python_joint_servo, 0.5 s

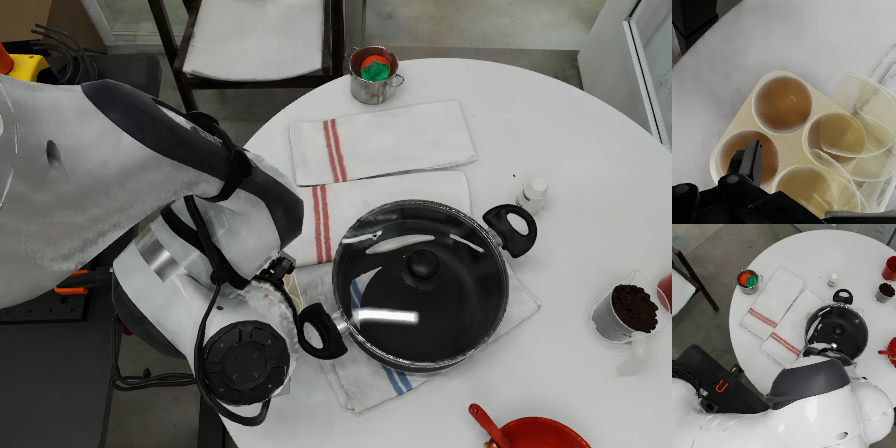R joints -52 47 20 -136 11 158 -7, 335 -100 88, -14 50 -86, 65 70 30, 88. Camera 451 -351 765, 0 46 -89, 100 -6 -2
arm.servo_j([-0.913, 0.826, 0.347, -2.373, 0.197, 2.749, -0.130])
arm.gripper.move(0.088)

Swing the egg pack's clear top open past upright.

arm.servo_j([-0.753, 0.755, 0.368, -2.523, 0.352, 3.038, 0.115])
arm.gripper.move(0.080)
